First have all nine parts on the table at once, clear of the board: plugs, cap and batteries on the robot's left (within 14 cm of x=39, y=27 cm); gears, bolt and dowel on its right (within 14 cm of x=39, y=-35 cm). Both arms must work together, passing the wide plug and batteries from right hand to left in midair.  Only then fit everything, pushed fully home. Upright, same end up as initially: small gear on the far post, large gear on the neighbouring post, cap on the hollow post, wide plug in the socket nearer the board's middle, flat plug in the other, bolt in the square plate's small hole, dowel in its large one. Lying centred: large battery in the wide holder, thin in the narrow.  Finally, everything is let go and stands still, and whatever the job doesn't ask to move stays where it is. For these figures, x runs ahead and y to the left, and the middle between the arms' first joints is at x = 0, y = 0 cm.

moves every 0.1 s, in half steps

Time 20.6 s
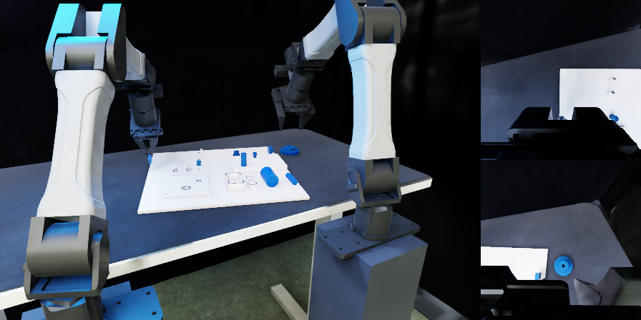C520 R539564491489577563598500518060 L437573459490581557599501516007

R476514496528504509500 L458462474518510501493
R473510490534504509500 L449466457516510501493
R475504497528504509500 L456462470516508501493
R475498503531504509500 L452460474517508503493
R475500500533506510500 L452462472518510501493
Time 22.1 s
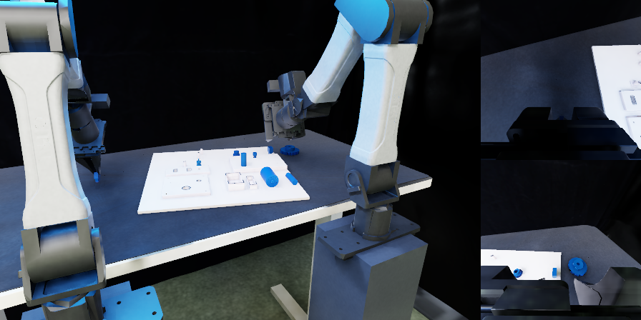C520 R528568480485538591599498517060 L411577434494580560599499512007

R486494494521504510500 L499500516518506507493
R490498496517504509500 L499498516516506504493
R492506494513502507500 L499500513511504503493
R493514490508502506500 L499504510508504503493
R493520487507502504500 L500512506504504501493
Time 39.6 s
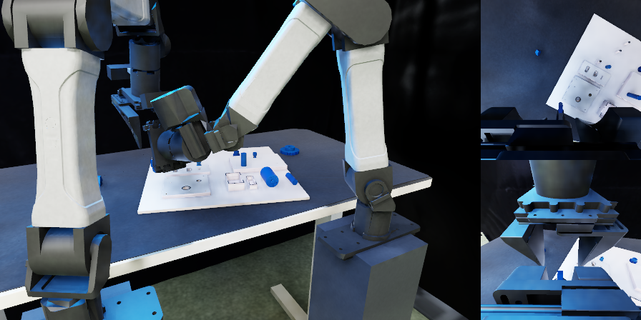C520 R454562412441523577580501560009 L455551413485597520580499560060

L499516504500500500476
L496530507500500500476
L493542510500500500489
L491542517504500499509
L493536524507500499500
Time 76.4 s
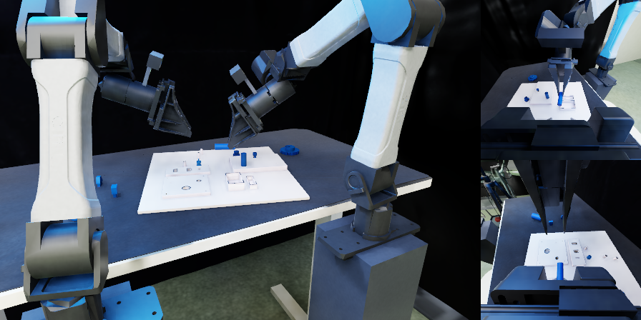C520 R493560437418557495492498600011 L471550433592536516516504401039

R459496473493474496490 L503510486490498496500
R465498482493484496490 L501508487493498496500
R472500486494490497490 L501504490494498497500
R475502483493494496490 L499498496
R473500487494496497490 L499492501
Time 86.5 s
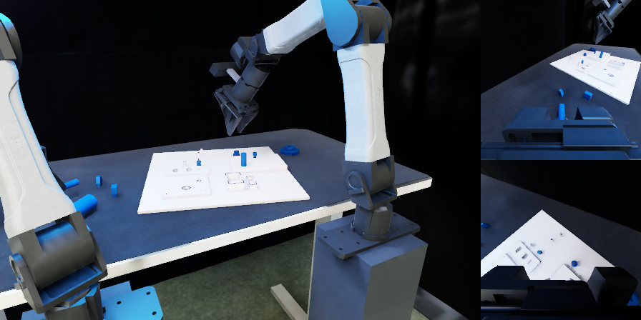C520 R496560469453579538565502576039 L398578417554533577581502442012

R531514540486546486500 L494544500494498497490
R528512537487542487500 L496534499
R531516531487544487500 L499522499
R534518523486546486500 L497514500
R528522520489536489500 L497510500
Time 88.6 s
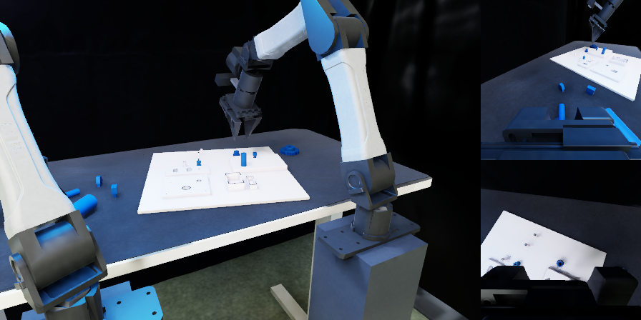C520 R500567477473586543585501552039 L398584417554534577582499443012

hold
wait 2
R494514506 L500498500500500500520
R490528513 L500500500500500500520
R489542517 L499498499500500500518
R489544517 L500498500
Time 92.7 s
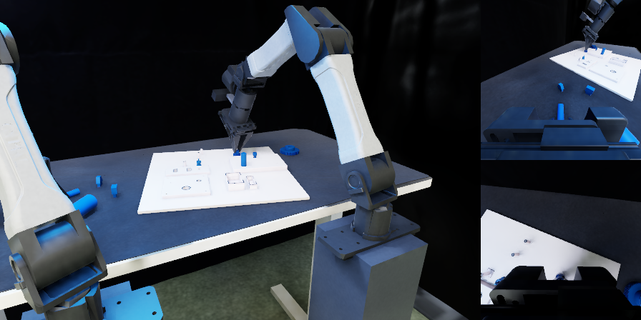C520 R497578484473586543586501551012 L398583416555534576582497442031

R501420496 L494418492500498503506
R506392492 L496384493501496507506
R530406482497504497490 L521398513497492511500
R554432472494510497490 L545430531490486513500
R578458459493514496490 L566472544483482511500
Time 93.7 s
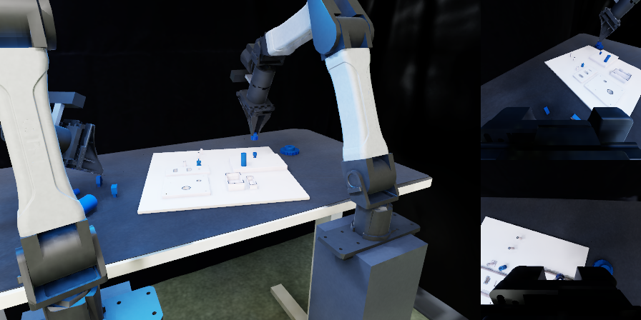C520 R512565482479588544591501542012 L418570425544551574587495451038

R568484477504516501490 L537484545493474513500
R565482483506516503490 L538490544491472511500
R576486477506520503490 L547492547487470513500
R562486483506516503490 L542488540493476510500
R561488485507516501490 L540482542493474510500
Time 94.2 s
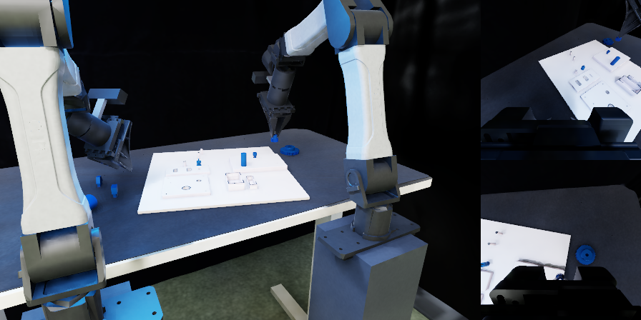C520 R526566480485588545595501532012 L431572431535562570591495460038

R561488485507516501490 L535476550494470511500
R574490480507518501490 L544470561493468513500
R562488483507516501490 L540470554497476508500
R550502487508512503490 L541486547490474504500
R535518490511508503490 L542508537479472501500
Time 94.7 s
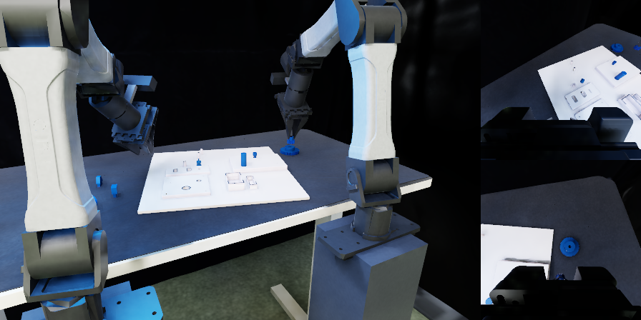C520 R538568478489588547598501521012 L441566441523565572595500470038

R535534490511508503490 L551520540473470501500
R528524492511506503490 L548522528477476500500
R514516500514504503490 L552522524475476500500
R501512507514500503490 L549522524473472501500
R496518504514498503490 L557520534472470503500
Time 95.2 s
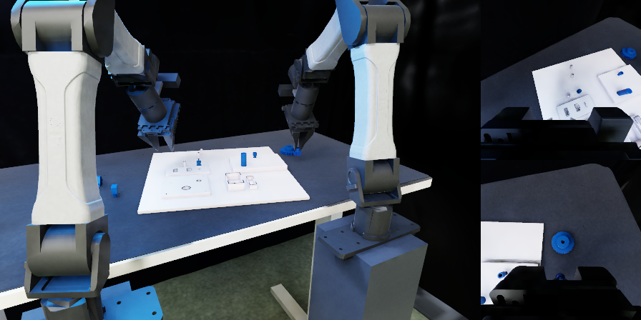C520 R543576477491587549598501517012 L453565450513574566598499482038

R496516501511498503490 L548520523476476501500
R497518494504498501490 L548522514476478501500
R499516493 L538526510476478501500
R499518490500498500490 L534526514476478501500
R500524486 L531526511479480501500
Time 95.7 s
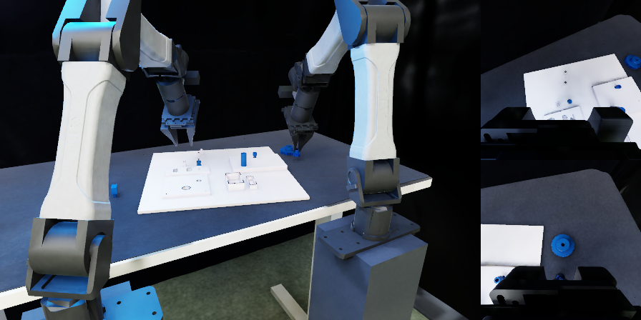C520 R542577479490585552598501518012 L463565456507579560600498491038

R501528482493498499490 L533526504479484501500
R500530480493498499490 L525526500482486501500
R500528480493498499490 L516526496484490501500
R501522482494500500490 L510528496486490503500
R500518483 L510528499487492501500
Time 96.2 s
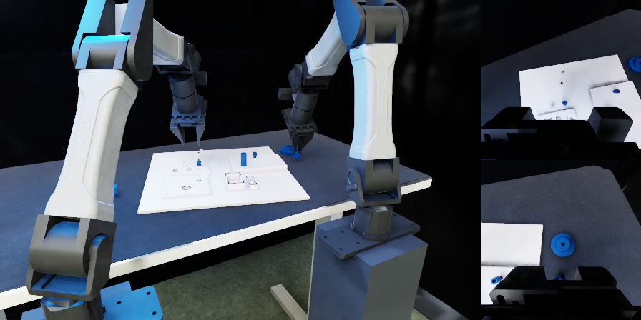C520 R542579479490585551598500518012 L468565457503583555600498497038

R500518483 L516528504490492501500
R500518483 L520528506490494501500
R500516483 L523528506490494501500
R500510489 L518526504492494500500
R499504496 L510524499493494501500
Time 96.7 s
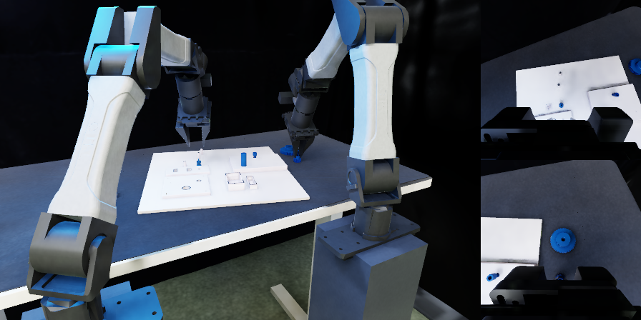C520 R543581476491586549598500518012 L471566459502585553600498499038

L503522497493496501500
L503520500496496501500
L504520501
L503520503
L504518501
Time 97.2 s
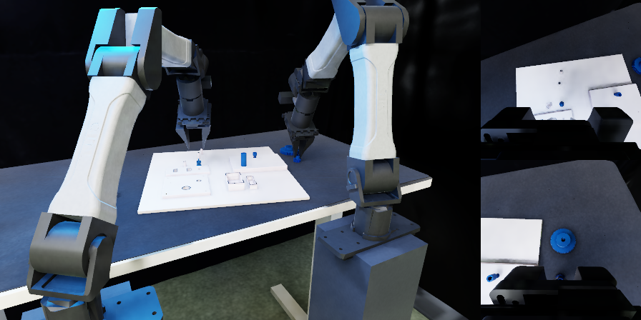C520 R543581477491586550598500518012 L470568458500586551600499501038

L504514501
L503504503
L503498503
L500496503
L500496503
L500496503
L500496503
L500496503
L500496503
L500496503
L500496503
L500496503
L500496503
L500496503
L500498503
L500496503
L500498503
L500496503
hold
R500498500500500500519 L497512511
R500500500500500500519 L494526520
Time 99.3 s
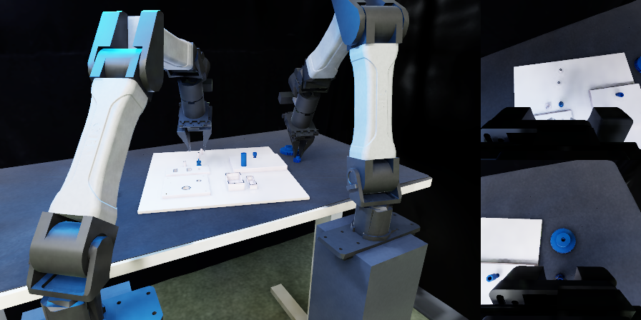C520 R543581477491586550598500518022 L471569459500586551600499502038

R500500500500500500518 L496540524
L497552523
L497554517
L497546514
L497534514
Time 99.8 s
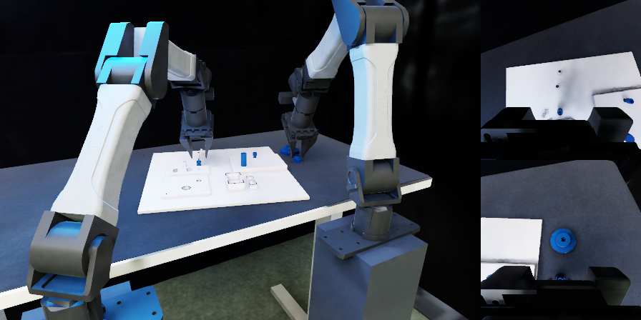C520 R543581477491586550598500518031 L472576462500586551600499502038

L497526514
L497526514
L497528514
L497532511
L496530507
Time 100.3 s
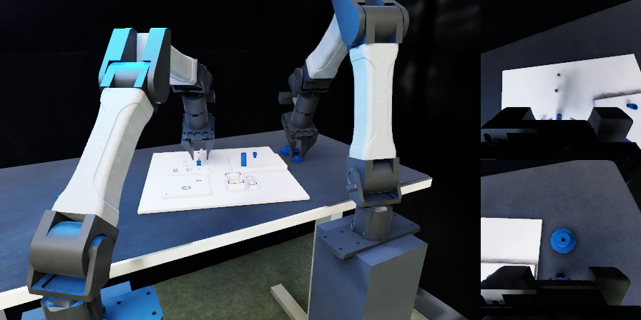C520 R543581477491586550598500518031 L472578464500585552600499502038

L494526503
L494520500
L494516500
L494516500
L494516500
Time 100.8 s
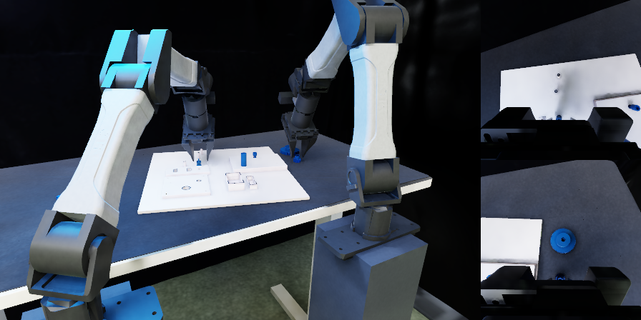C520 R543581477491586550598500518031 L472579465500585552600499502038

L494516500
L493514499
L494506500
L497498500
L500498500
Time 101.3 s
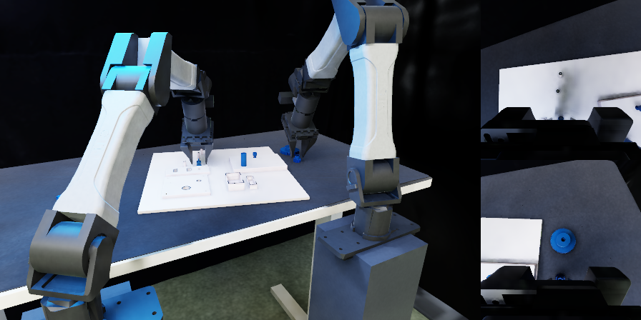C520 R543581477491586550598500518031 L471581465500586551600499502038

hold
hold
L503498500500502500462
L501498499500502500462
L501498499500502500478
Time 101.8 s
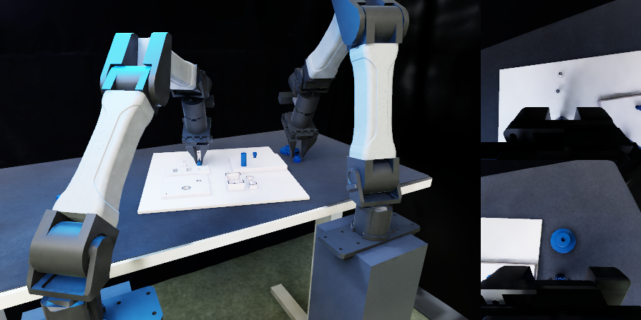C520 R543581477491586550598500518031 L471581465500586551600500501010

L503498500500500500490
L503498500500500500490
L503498500500500500490
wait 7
R501480496 L499480496
R501460490 L499458496
R484436482500494500505 L487424490
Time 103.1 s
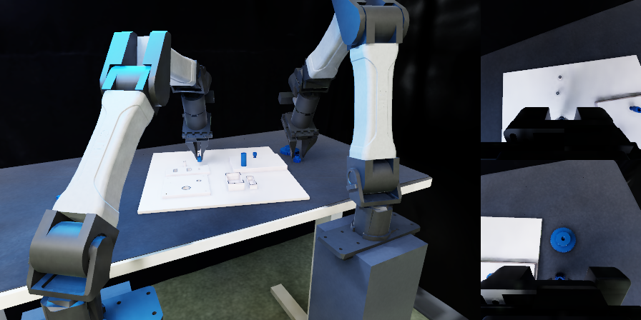C520 R543581475491587549598500518032 L471577466500585553600499501010

R466410474500488500505 L477404480494496500490
R441414480503482500500 L452434463492492500490
R421428483506476500500 L422470450490488501490
R417454479503474500500 L401504435484484501490
R446470480499482499500 L422498448490488501490
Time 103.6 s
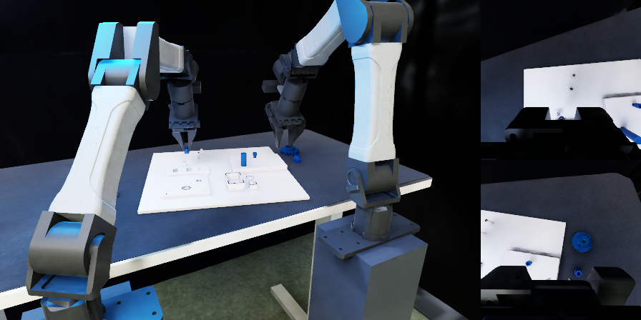C520 R530572471484587547595500531036 L460572462496588548600500508010

R449468486500484500500 L432472466503490500490
R441464491503482500500 L436454473510492499490
R426462491504478501500 L431448470513492499490
R439468493503482500500 L446448483516494499490
R456474496500486500500 L436456484516492499490
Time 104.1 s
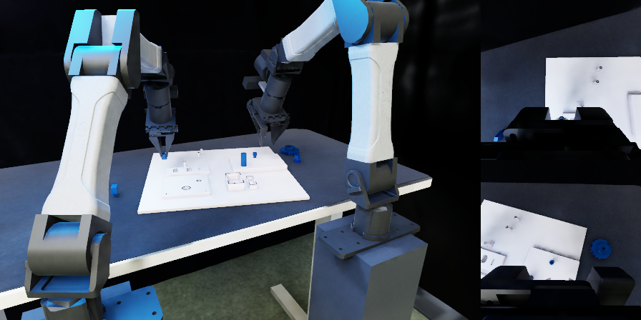C520 R518568468478586546590500543036 L447572455492589545599501516010

R469482497499490499500 L431464482514492500490
R469484497499490499500 L424468472511490500490
R475490497499492499500 L441466480511492500490
R483494497497494497500 L438462480513492499490
R492498500 L436462479514492500490
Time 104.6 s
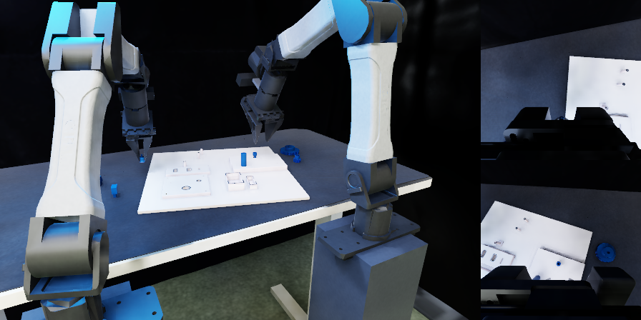C520 R515567467476585546589500546036 L433573451488589545597501524010

R496498501 L428464470511492500490
R494496503 L442464476511494500490
R494494503 L438464477513492501490
R494496503 L436468473513492501490
L428468467510492501490
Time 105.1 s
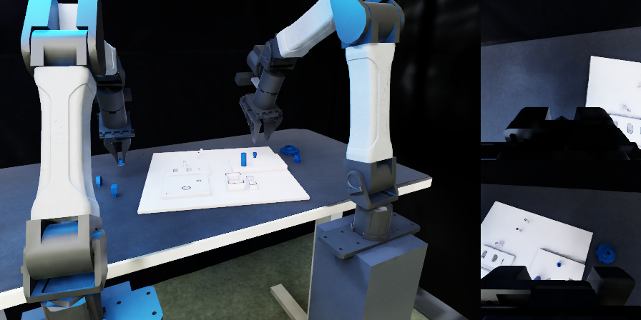C520 R514566468476586545589500546036 L420573446485588544595500531010

L442468476510494501490
L439468476510492501490
L438468472510494501490
L429470466510492501490
L446468472510494501490
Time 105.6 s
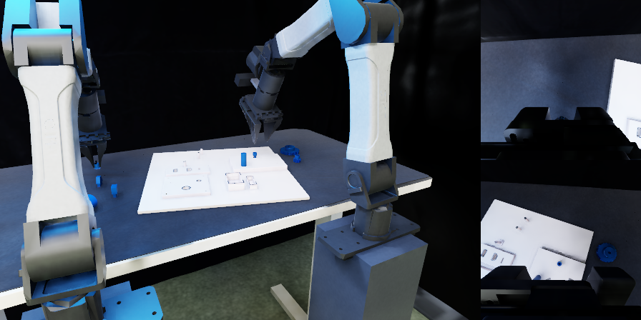C520 R514566467476587544589500546036 L406574441482588543592500539010

L441474472510492504490
L442478473513494504490
L441482474513494504490
L455480480511496503490
L470488490513498504490
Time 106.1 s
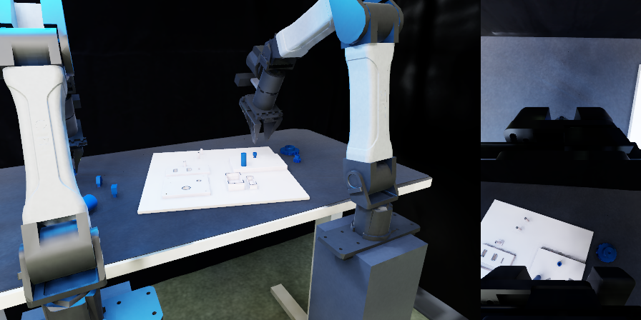C520 R514566467476586544589500546036 L394576436478588543589500546010

L492502500513502504490
L501512501511504506490
L504508501511504506490
L501498504511504506490
L503494506510504504490
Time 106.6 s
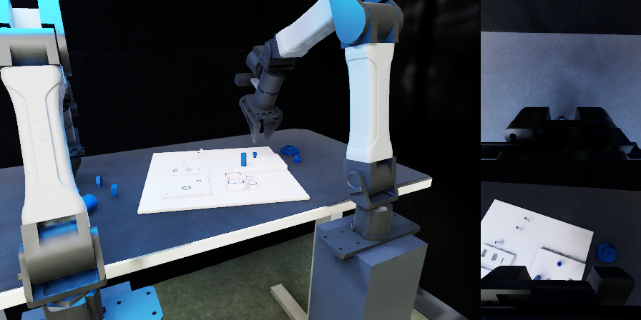C520 R514566467476586544589500546036 L393581435477587545589500546010

L501494504508502503490
L506500500504502501490
L508506494
L508514492499502499490
L510514490
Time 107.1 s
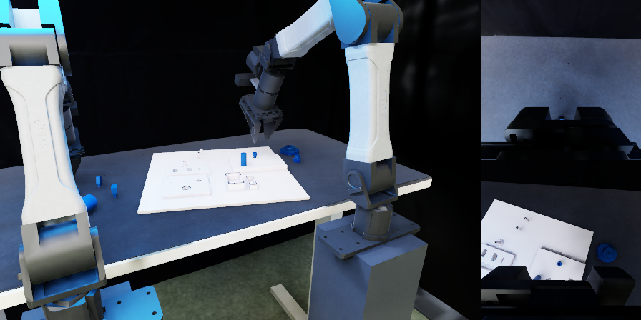C520 R514566467476586544589500547036 L392581437476585546589500546010

L510514490
L510514490
L510514490
L510514490
L510514490
L508510492
L506502497
L504496501
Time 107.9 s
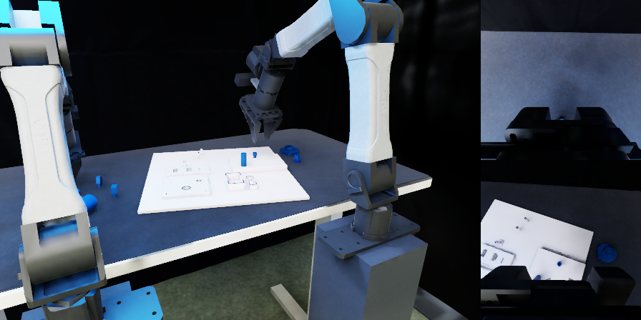C520 R514566467476586544589500547036 L393583435477586545589500546010

L504496501
L503498500
R496514507 L501492501
R491528514 L499486501503500500490
R489540520 L499486501503500500519
R489544517 L499488501503500500519
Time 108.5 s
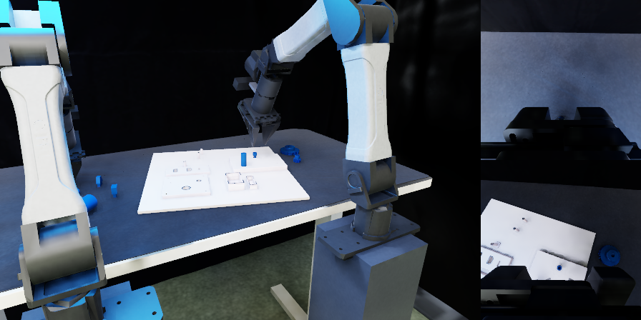C520 R513570469476587544588500547036 L393583435477586546589500545021

R490538516 L499488501503500500518
R491530511 L496484501
R494526508 L494482506
R497526506 L493480504
R500528503 L493482504
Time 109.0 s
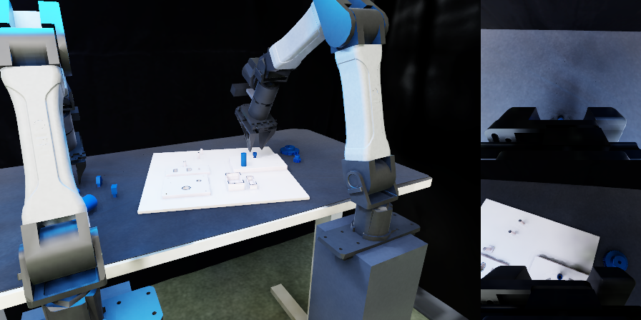C520 R511574472476586545588500547036 L394584435478586545589499545030

R499528501 L493482504
R500528500 L493482504
R501524499 L493482504
R503520494 L496484504
R504516493 L497484506
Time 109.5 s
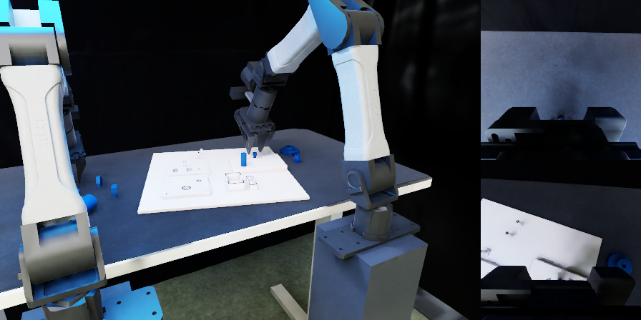C520 R510576474475586545588500547036 L394583435478586546589499545030

R504514493 L496490504
R506514492 L497494503
R506514492 L497496503
R507514490 L497496503
R507514490
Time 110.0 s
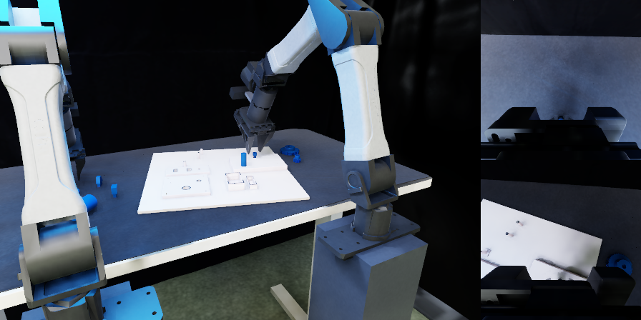C520 R510577474475585546588500547036 L393581436477585547589499545030

R507514490
R504510493 L501504496
R503504497 L501506496
L501504496
L501504496
L501504496
L501504496
L501504496
L501504496
L501504496
L501504496
L501504496
L501504496
L501504496
L501504496
L500504497
L501504499
L501504499
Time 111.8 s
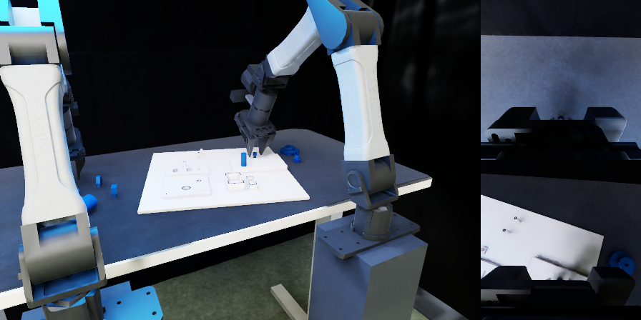C520 R511578473476586544588500547036 L393581436477585547589499545030

R500500500500500500464
R500500500500500500464
R500500500500500500479
R500500500500500500491
R500500500500500500491
R500500500500500500491
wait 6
R500490500501500501491
R499482501504500501491
R499474504507500504491
R497464506508500506491
R497456506511500506491
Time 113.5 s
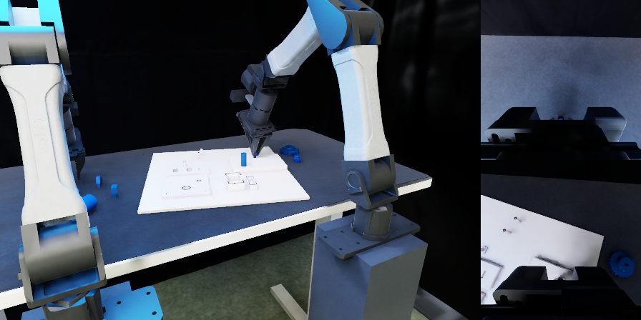C520 R511578473476586545588500547009 L393581436477585547589499545030

R496448507513500507491
R496442507514500509491
R494438508514500509491
R506428506513500507491
R516418501511500506491
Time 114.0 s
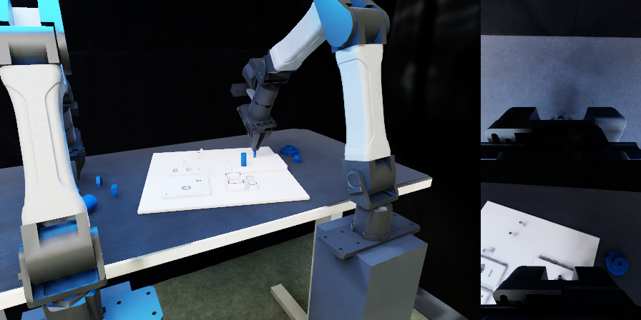C520 R511573473474584548588500547009 L393581436477585547589499545030

R542430489507508504491
R568450477501516501491
R586470470497522500491
R596492461492524497491
R595498456492524497491
